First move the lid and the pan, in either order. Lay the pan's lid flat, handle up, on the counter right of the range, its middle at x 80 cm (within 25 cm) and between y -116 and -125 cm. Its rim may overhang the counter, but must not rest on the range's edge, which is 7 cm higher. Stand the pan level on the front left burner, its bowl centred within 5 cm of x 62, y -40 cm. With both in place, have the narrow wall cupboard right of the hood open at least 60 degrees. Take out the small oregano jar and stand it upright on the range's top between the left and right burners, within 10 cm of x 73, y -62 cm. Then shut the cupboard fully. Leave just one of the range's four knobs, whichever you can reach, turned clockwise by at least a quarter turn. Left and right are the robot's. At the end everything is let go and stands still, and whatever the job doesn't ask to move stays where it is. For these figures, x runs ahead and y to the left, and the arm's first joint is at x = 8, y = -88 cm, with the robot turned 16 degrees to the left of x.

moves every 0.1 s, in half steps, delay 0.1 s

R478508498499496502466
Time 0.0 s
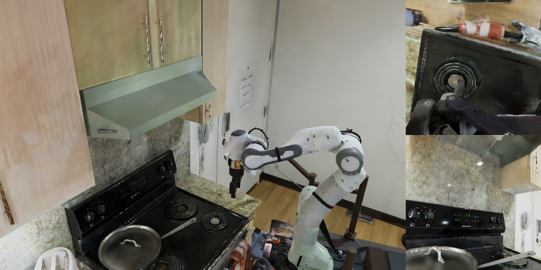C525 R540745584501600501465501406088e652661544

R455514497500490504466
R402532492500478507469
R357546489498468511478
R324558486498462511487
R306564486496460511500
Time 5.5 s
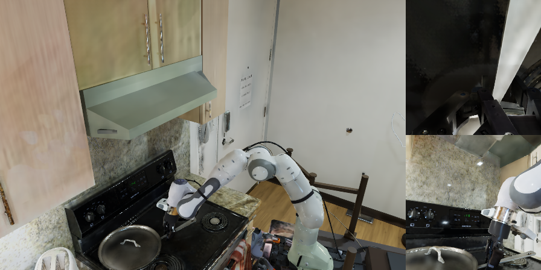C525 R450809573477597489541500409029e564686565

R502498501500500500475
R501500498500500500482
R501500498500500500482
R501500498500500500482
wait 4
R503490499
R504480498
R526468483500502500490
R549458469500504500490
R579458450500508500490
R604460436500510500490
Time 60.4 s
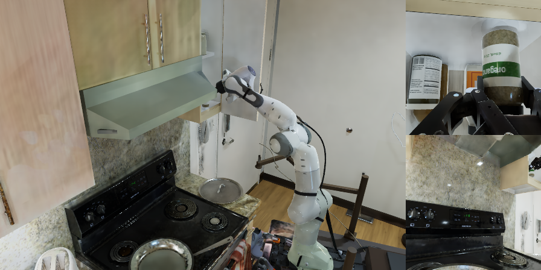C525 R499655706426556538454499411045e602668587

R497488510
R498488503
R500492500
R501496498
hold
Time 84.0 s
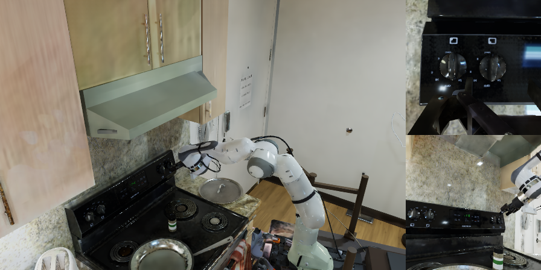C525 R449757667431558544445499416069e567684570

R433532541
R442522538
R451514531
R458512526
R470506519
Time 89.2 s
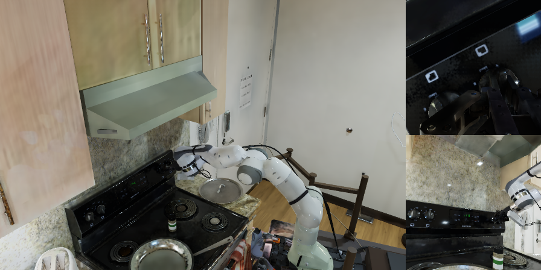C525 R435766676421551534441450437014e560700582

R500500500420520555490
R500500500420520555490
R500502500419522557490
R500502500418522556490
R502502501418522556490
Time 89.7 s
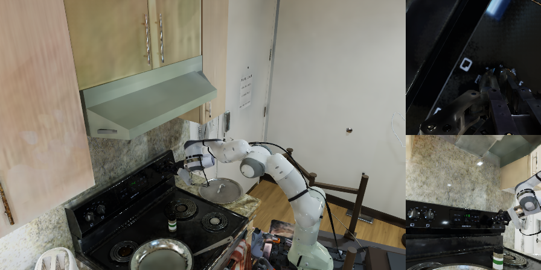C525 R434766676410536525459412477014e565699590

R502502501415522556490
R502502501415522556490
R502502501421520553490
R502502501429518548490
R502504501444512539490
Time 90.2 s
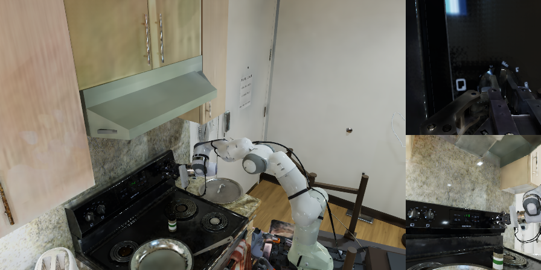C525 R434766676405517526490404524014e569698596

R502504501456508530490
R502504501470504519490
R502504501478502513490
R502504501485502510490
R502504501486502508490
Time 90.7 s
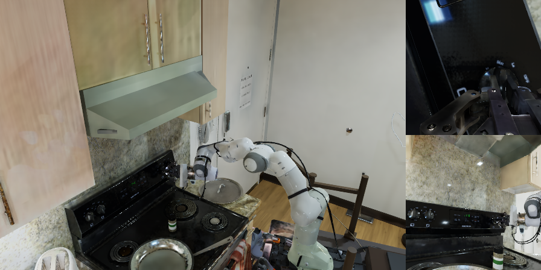C525 R434766676404510528503409541014e571699598

R502504501486500508490
R502504501489500507490
R502504501490500505490
R502504501492500505490
R502504501492500505490
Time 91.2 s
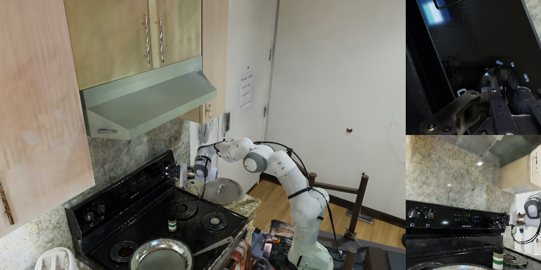C525 R434766676404509528504410543014e571699598

R502504501492500505530
R502504501492500505530
R502504501492500505530
R507506509493502503522
R510506515495502501514
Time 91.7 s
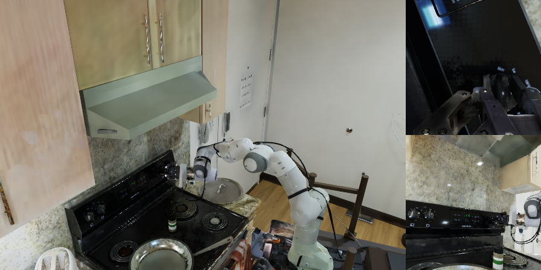C525 R433766674404508527505410544035e571699598

R510504518496502502505
R510504515
R505504510
R501504503
hold
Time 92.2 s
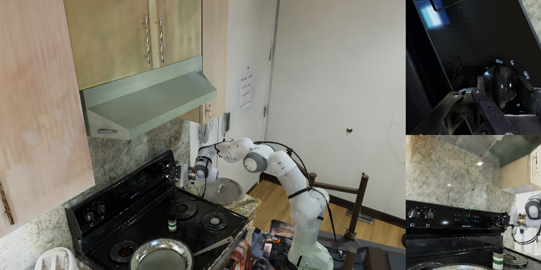C525 R435766676404508527506411546044e571699598

R497500498
R497502498
R497502498
R508498491
R520494482
R548486463
R576474448
R588466443
R592462443
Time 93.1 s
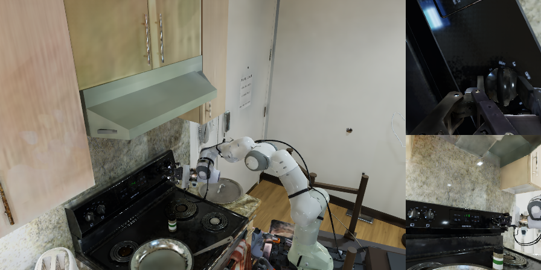C525 R439766672404507527507412547045e573695597

R580468452
R563474461
R544482473
R527486481
R518490490
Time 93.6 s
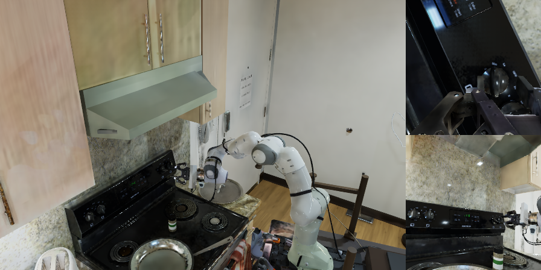C525 R449763666404508527506412548045e580684593

R512490496
R509490496
R508488498
R508490498
R505492499
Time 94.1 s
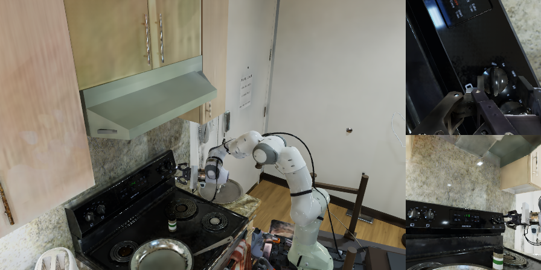C525 R450762665404508527506412547045e581683592

R504496498
R499498497
hold
R497502498
hold
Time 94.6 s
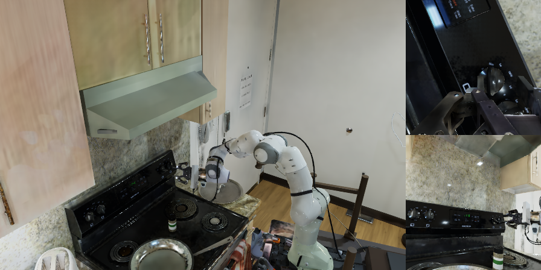C525 R451761665404507527506411546045e582682592

hold
hold
hold
hold
hold
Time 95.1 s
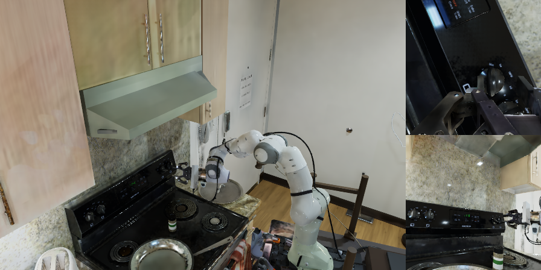C525 R451761665404507527506411546045e582682592

hold
hold
hold
hold
hold
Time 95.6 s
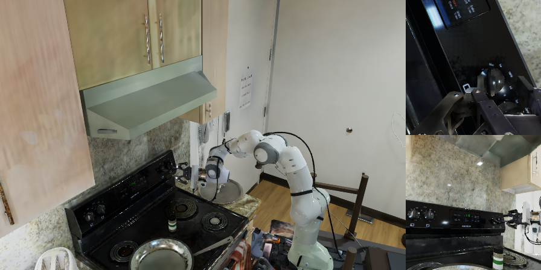C525 R451761665404507527506411546045e582682592

hold
hold
hold
hold
hold
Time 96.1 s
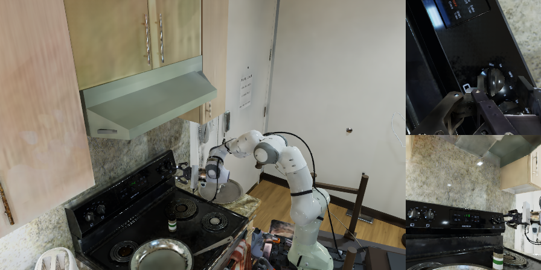C525 R451761665404507527506411546045e582682592

done
